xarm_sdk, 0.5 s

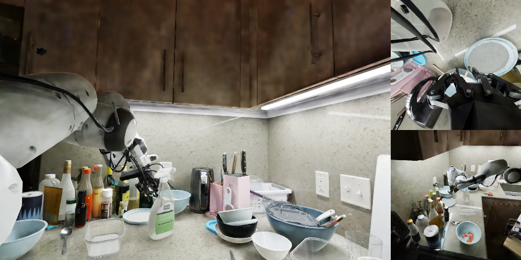R 789 241 114, 26 -29 -92, 0 96 -30, 46. Camera -29 -295 383, 93 37 7, 37 -93 3
arm.set_servo_cartesian([788.8, 241.1, 113.6, -162.2, 14.4, -175.3])
arm.set_gripper_position(441)

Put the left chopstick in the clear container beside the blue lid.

arm.set_servo_cartesian([797.9, 241.6, 105.4, -163.1, 15.7, -175.3])
arm.set_gripper_position(404)
